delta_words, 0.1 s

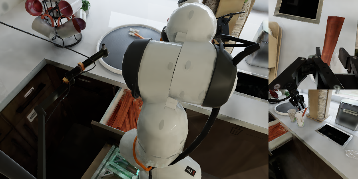R 353 674 686, 50 86 -11, -22 1 -97, 40. Camera 855, -1 78 63, 100 1 0

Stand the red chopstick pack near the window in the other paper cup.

R left 42 up 8 away 28 tipaway 3 cw 3 tipleft 4 open 7
